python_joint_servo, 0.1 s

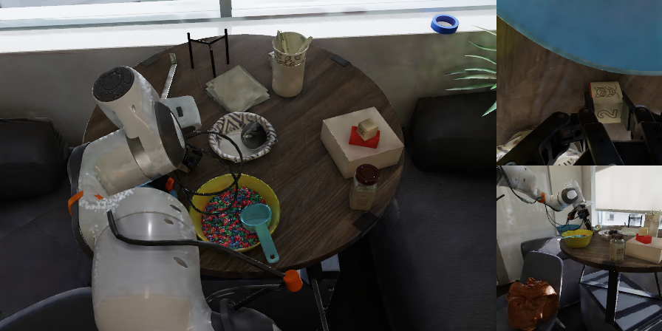R joints 10 37 -27 -78 -1 127 50, 763 -186 22, 19 -31 -93, 85 53 0, 30. Camera 144 -2 779, 55 -31 -78, -50 -87 -1
arm.servo_j([0.179, 0.640, -0.470, -1.367, -0.020, 2.221, 0.873])
arm.gripper.move(0.030)

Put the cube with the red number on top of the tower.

arm.servo_j([0.171, 0.654, -0.465, -1.347, -0.009, 2.210, 0.870])
arm.gripper.move(0.000)
